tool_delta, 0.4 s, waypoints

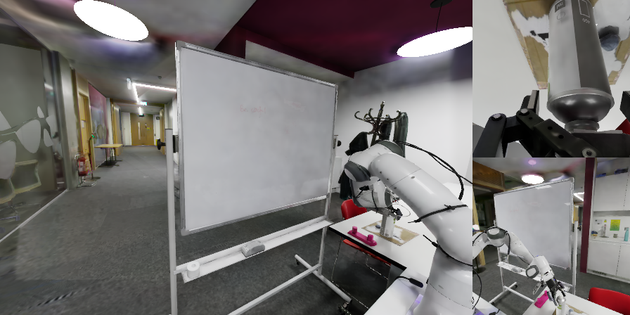R 1027 503 1021, 58 78 21, -33 -1 94, 88. Camera 639, 1 14 99, 100 -4 0

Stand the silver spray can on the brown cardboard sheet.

R501498404502500499500
